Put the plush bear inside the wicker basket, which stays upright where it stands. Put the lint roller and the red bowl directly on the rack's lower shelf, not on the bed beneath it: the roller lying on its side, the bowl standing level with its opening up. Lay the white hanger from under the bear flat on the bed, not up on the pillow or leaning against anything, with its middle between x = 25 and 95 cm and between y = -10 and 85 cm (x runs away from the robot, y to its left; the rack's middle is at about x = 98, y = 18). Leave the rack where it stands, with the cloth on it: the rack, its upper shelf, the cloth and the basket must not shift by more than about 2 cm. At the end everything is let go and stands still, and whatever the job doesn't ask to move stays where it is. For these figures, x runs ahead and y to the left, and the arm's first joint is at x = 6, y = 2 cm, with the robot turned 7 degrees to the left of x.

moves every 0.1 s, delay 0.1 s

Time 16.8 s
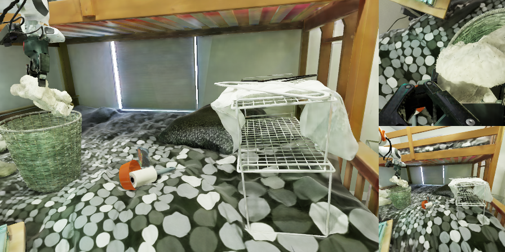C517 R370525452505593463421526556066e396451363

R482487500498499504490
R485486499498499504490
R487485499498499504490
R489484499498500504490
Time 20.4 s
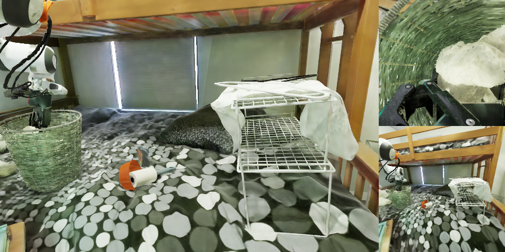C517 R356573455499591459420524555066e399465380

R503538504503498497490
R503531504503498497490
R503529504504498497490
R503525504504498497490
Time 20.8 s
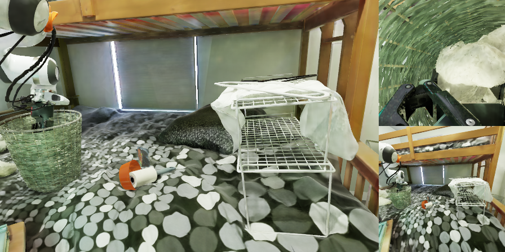C517 R356582455499591458420524555066e400468383

R503522504504498497490
R503516504503498497490
R503515504503498497490
R503514504503497497490
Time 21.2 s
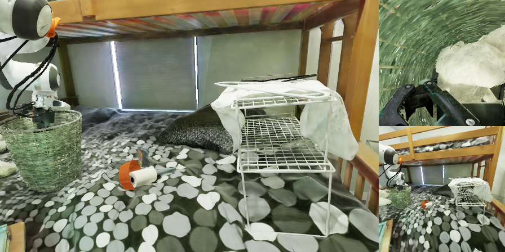C517 R356587455499591458420524555066e400470385

R503514504504497497490
R503512504504497497490
R503512504504498497490
R504512504503498497490
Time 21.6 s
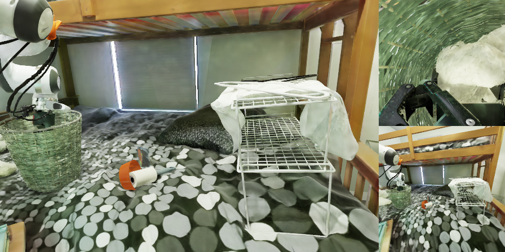C517 R356590455499591459420524555066e400472386

R504511503503498497490
R504510504503498497490
R503509504503498497490
R503508504504497497490
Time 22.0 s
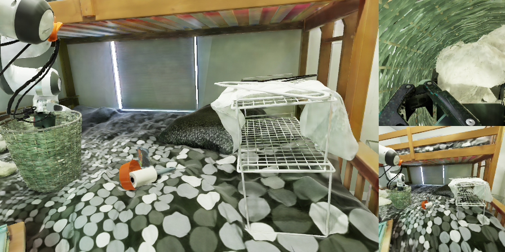C517 R356592455499591458420525555066e400472386

R503507505504497497490
R503506504504497498490
R503506504503498498519
R503506503503498498519
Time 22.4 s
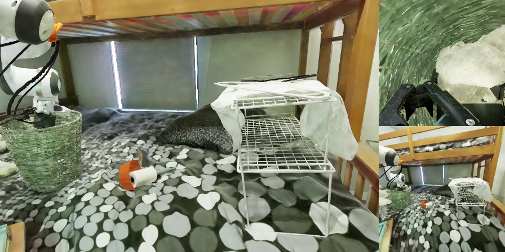C517 R356592455499591459420524555066e400472387

R503505502503498498519
R502503501502498498512
hold
hold
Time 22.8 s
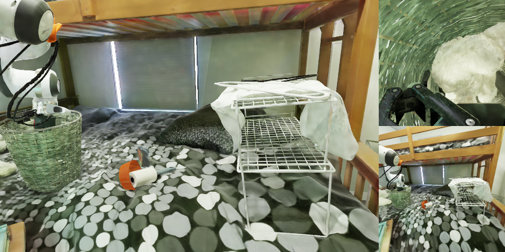C517 R357594456501592461420524554085e399473387

hold
R501498499
R501498499
R501498499
R501498499
hold
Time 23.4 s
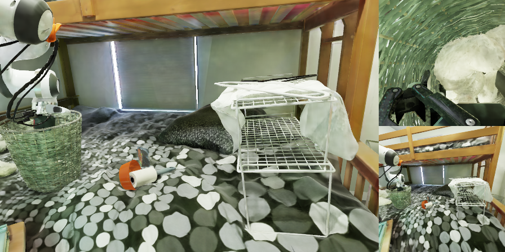C517 R357594456502592461420524554085e399472387

hold
hold
hold
hold
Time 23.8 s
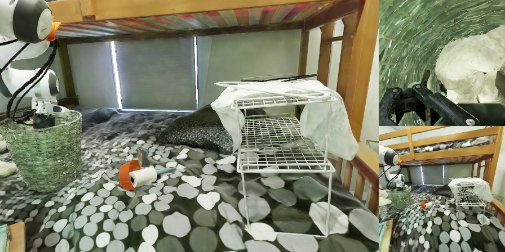C517 R357593456502592461420525554085e399472386

hold
R499480500
R499459500
R499438499
R498423496
R497414495497500502500
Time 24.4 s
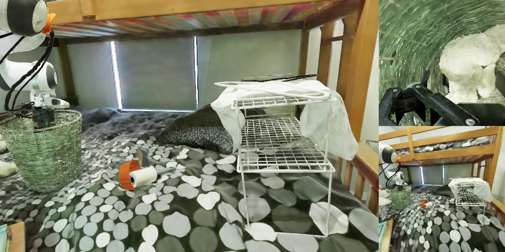C517 R358584457504593463420525555085e398468383

R497413495497499503500
R497414495497499504500
R497416496497498504500
R499417496496498505500
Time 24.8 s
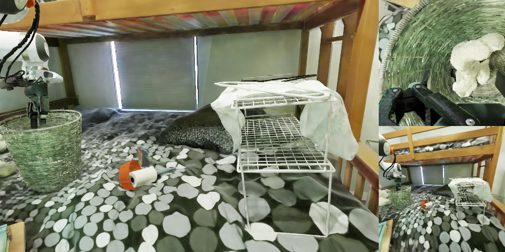C517 R358559457505593464422526557085e395459375

R501417496496497505500
R513421497497495505500
R523425498498492505500
R533443498498490505495
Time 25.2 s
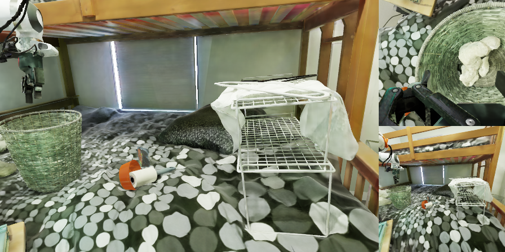C517 R360535457507593465421527556085e393454369

R539460498498489504495
R543473497498489504500
R534485498498490503500
R538490498498490502500
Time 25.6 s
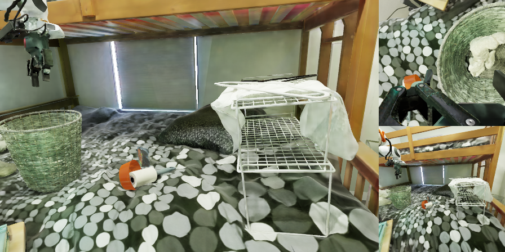C517 R371522457508594467417525550079e394452365

R542493497499488501500
R548495496499487500500
R541496495499489500500
R542497496500489500494
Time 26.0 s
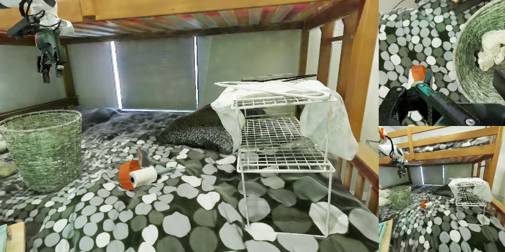C517 R383520457511594468413525543079e395450362

R544498497501488500494
R549499498501487500495
R540500498501489500500
R541500498501489500500
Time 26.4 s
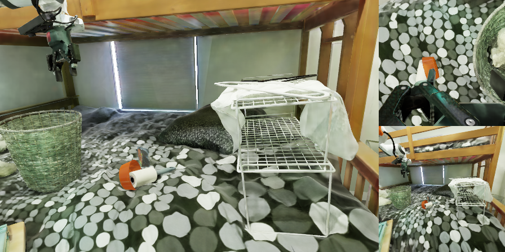C517 R395519456515594470410526536073e396449359

R543500498502488500500
R548500498502487500500
R540500498501488500500
R541500498501488500494
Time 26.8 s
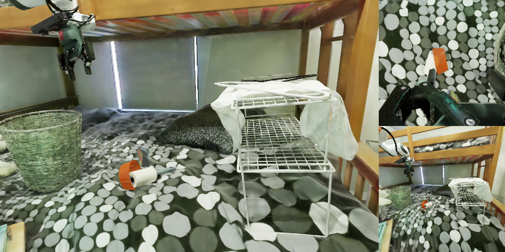C517 R408518456518595474408526530073e397447356

R542500499501488500493
R547500499502487499500
R539500499501489500500
R540500498501488500500
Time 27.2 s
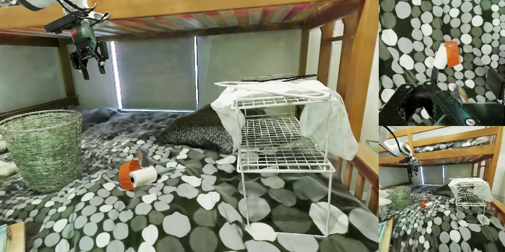C517 R418518456521595477406526523066e398446353

R541500499501487500500
R546500499501487499500
R538501499501489499500
R539501499501488499494
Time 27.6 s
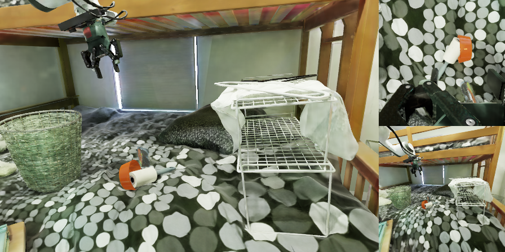C517 R432517456524595481405527515066e399445350

R541501500501487499494
R546500500501487499500
R539500499501489500500
R540501500501489500500
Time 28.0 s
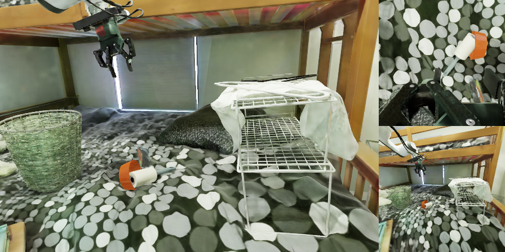C517 R445516456527595486404528507060e400445349

R541501500501488499500
R546501501501487499500
R538501500500488499500
R539501500500488499494
